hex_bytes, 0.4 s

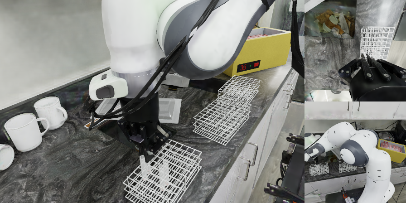R -36 339 355, 0 100 1, 81 0 -58, 12. Camera 414, -3 49 87, 100 7 0

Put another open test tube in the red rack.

7F68125F6800800800FFF
